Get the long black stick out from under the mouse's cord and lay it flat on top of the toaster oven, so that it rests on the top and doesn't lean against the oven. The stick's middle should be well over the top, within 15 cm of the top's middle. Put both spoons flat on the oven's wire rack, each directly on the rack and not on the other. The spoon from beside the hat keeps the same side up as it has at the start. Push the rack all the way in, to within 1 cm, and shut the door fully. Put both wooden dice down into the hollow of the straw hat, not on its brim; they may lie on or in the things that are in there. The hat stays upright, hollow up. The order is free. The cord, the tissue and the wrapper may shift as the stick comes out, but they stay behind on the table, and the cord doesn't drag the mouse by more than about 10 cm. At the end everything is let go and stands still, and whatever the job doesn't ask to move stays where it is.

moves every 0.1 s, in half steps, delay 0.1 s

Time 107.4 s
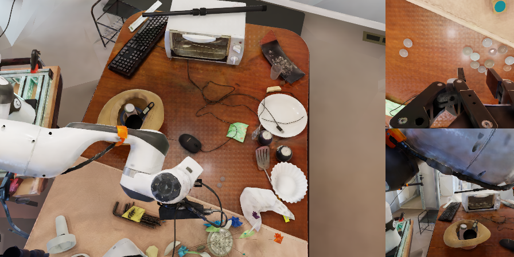C565 R491741308511596524401512496035e377632319

R440522440468462514500
R446514451476472513500
R449512455480476512505
R449512457482478512505
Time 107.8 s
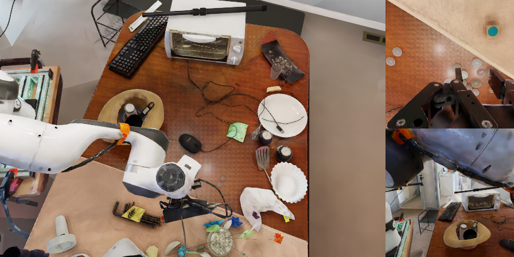C565 R489743303506599513402508481041e378631321

R449512457482478512500
R449514457482478512500
R451514456481478510500
R451514458483480509500
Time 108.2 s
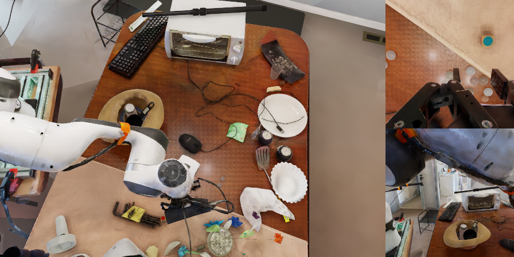C565 R488745300504600507404506473045e379631321

R453510464487484508500
R454508470489488508500
R454506474492490510500
R455506476494492509500
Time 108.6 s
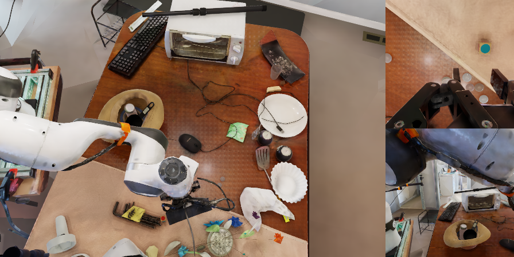C565 R488746298504600503405504469045e380631322

R453504478494492509500
R453504476494492509500
R456504482495494507500
R466502490497496507500
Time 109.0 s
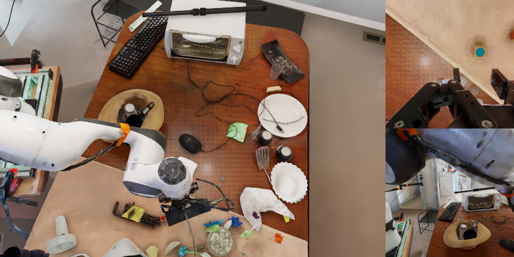C565 R486746296502600501406502467045e379630322

R477500498
R488498502
R496498503
hold
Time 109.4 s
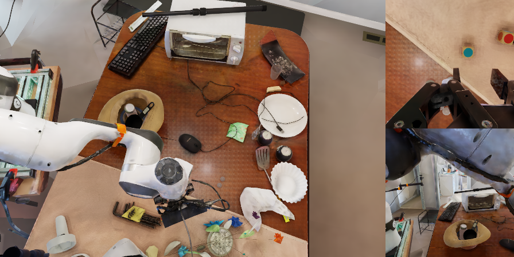C565 R482746295500600499406499466045e378628322

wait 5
R504502501
R504502501
R504502501
R504502501
R504502501
R504502499
R504502499
R504502499
R504504499
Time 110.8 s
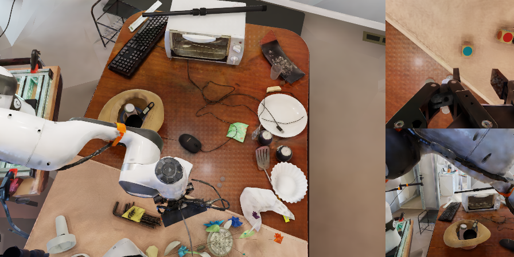C565 R482746295499600499406499465045e378628322

R502504500
hold
hold
hold
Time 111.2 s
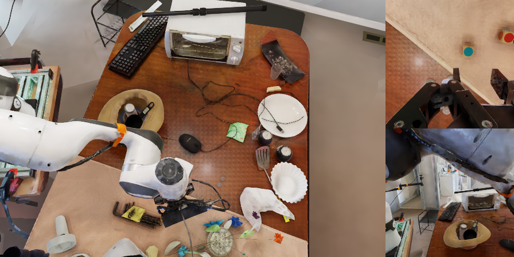C565 R482746295499600500406499466045e378629321

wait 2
R502526487500498500500
R505552475
R506566468
R506576468
R507574474500496498500
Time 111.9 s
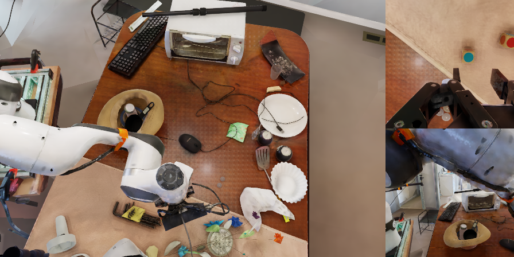C565 R482751293499600501406500466045e379633320

R510562480
R515550485497494496500
R518540488495494497500
R519534490493496497500
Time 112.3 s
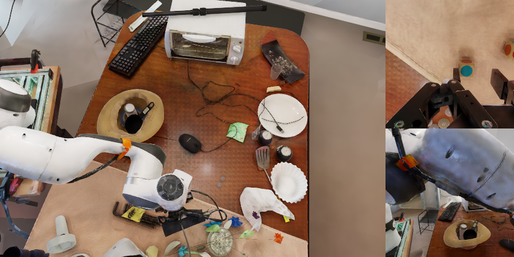C565 R481760291498600503406499466045e380640319

R517530493493496497500
R515524493493496495500
R515522491493496495500
R512522490493496495500
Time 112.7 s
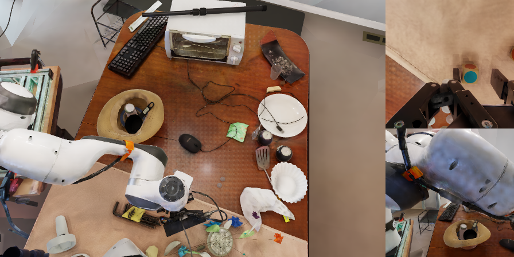C565 R482764292498600503406499466045e381644319

R512522490493496497500
R513520492493496497500
R513514492493496497500
R513510492495496497500
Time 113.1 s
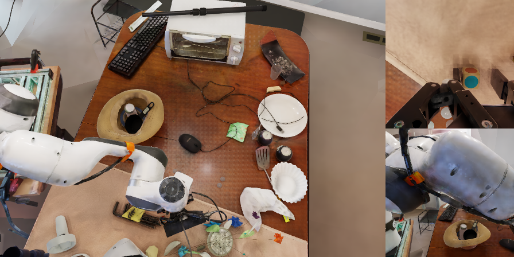C565 R482767291498600503406499466045e382645320

R513506492495496495500
R511504492495496497500
R511504494495496497460
R509504494495496497460
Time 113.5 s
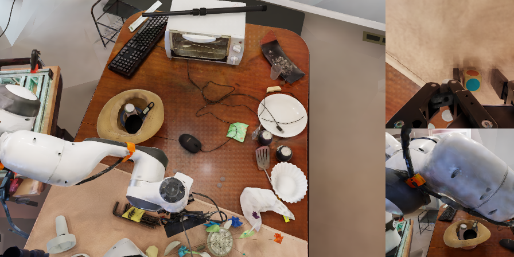C565 R482767291499600502406500465043e382646320

R508502499495498497460
R502504498498498498469
R495504497498500500478
R493504497498500500481
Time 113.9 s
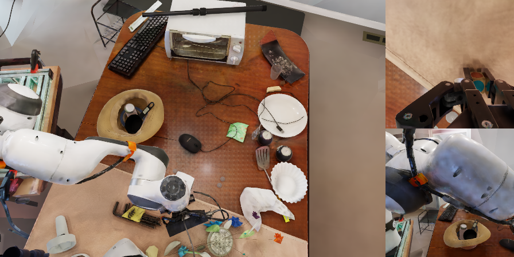C565 R484767291500600501407501464019e383646321

R493504497498500500481
R493504497498500500481
R493504497
R494504499
R492504500
R492504500
R492504500
R492504500
R492504500
R492504501
R492504501
R492504501
R492504501
R492504501
R491458504
R489410506
R475372529
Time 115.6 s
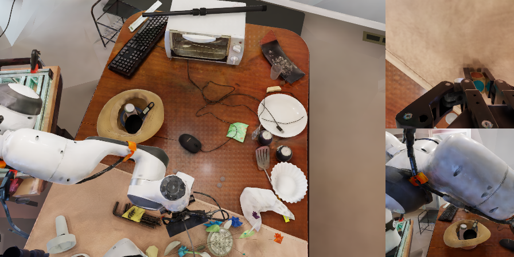C565 R484767290501600500407501464019e383646321

R458346557
R450376560505502505490
R428392585505504507490
R410406604505504507490
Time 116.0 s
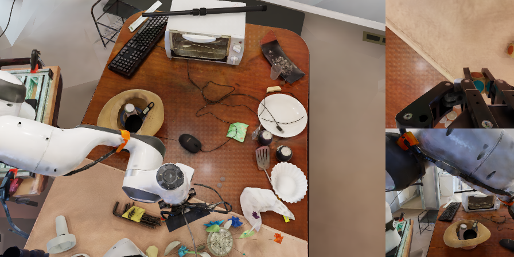C565 R486751292503600498407502462019e380634321

R398410627505506507490
R415428601503506504490
R412422604501506504490
R414428595500506502490
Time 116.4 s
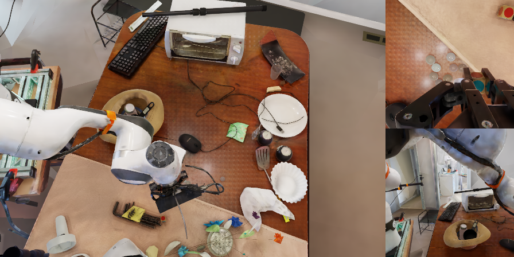C565 R477740306501600500407501462019e373618323

R417430599500508502490
R418434597500510502490e444394557
R431446576500510502490
R430452574498512502490
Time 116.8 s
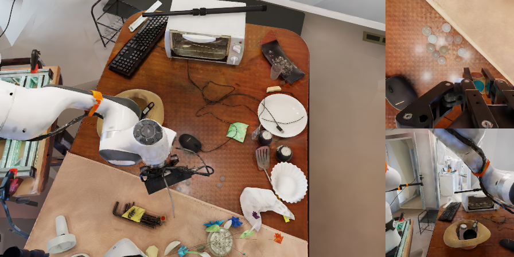C565 R470732318501600501407501463019e368606328

R431454578498516500490
R429454589498518500490
R436460573498516500490
R434464573498520502490
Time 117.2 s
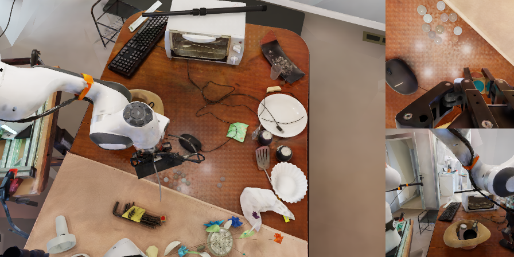C565 R464728328500600501405501468019e364598334

R431468576498524500490
R429470587500526500490
R436474571498522500490
R434476571496526503490
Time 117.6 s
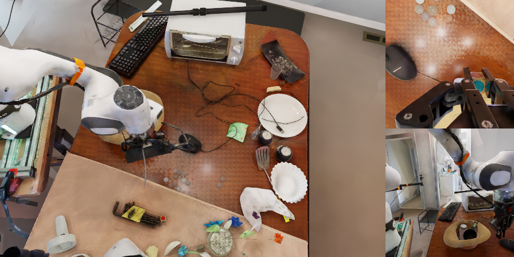C565 R458725339501600502403501476019e360592340

R432480574496530501490
R428482585498534500490
R438486569496528501490
R436488569496530501490
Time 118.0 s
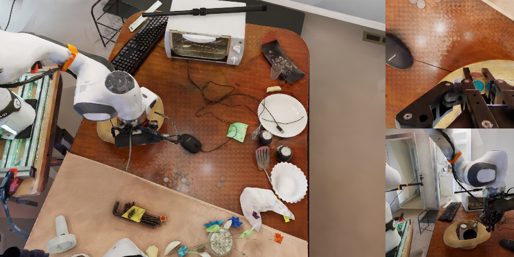C565 R451723349500600502401501488019e357587347

R434490571494534501490
R433492578496536501490
R441492564494530501490
R445492555494526501490
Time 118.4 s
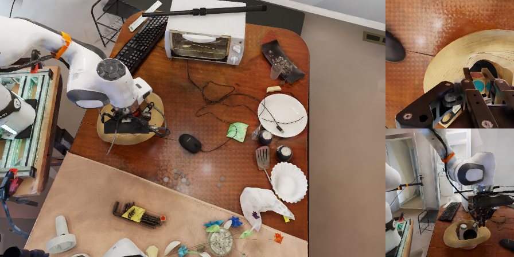C565 R445723359501600503400500502019e354583353

R452492546494524501490
R455494543494522501490
R459496540494520501490
R464496535494518501490
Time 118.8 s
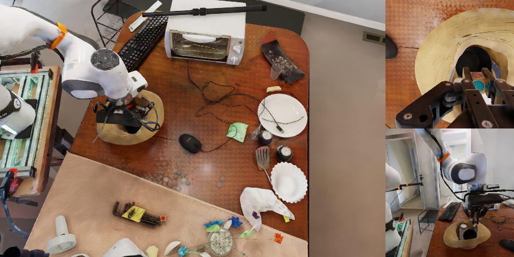C565 R441723366500600502401500512019e351581359

R467496531496516501490
R470496526496514501490
R470496524496512501490
R472498524496512501490
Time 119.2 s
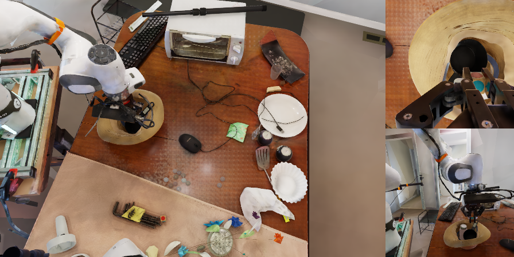C565 R438723369500600502402500518019e350580362

R472498526496512501490
R475498521496510501490
R479496516496508501490
R480496512496506501490
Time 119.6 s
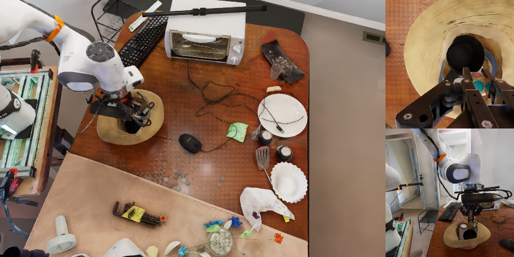C565 R437723371500600502402500521019e350579364

R481498510496506501490
R481498510496504501490
R481498510496504501490
R485498507
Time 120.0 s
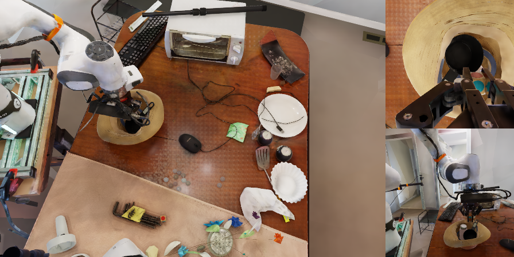C565 R436723372500600502402500522019e349579365

R490498502
R495498497
R499498496
hold
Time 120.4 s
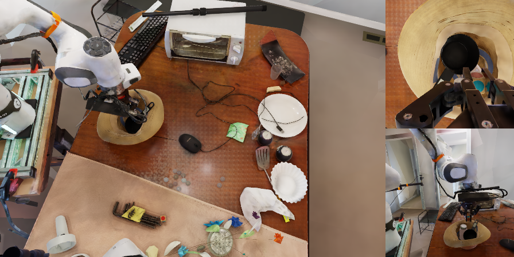C565 R434722373500600500403500523019e348578367

hold
hold
hold
R503502504
